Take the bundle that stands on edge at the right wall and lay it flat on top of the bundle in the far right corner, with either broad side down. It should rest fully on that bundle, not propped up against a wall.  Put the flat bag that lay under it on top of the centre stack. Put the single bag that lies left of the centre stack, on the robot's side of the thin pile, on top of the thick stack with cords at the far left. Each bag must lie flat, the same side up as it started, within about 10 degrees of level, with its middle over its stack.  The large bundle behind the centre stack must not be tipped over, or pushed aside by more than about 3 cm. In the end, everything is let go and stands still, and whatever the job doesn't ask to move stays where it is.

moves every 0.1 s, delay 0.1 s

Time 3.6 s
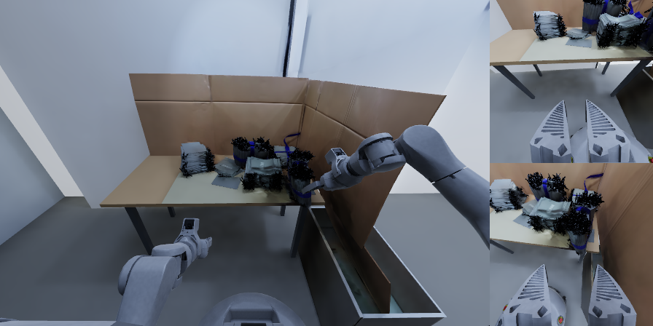C531 R578618394492583555599498516119e615573285 L456660362498573568600499503049e446603225 E500530

R506491499499500500500e518479499 L498500499
R507489500 L498500499
R505491500499500499500
R503495498e512483500
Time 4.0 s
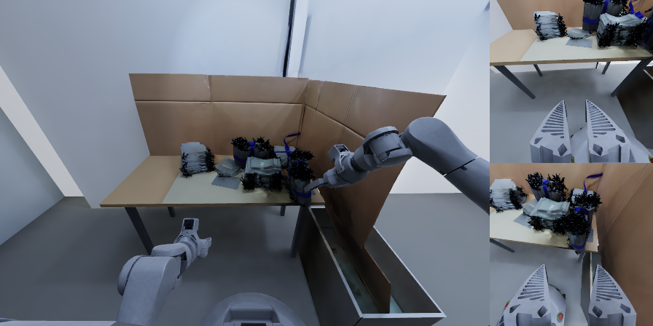C531 R580616393492584554599499517119e619568285 L456660362498573568600500503049e446603225 E500530

R504494499e515480498
R506490501
R504492500500500500500
R501495499
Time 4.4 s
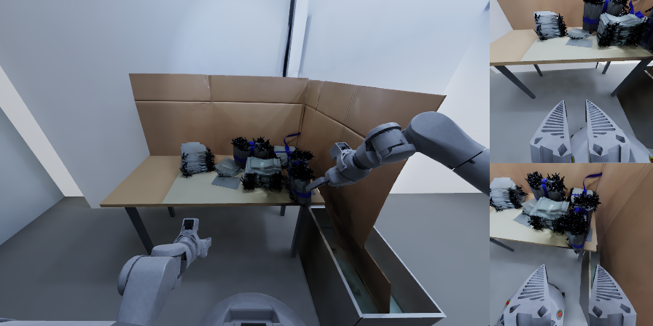C531 R581614392493584553599498517119e623562284 L456660362498573568600500503049e446603225 E500530

R502496498498499500500e510481499
R502496497e512478499
R507486504
R504491501
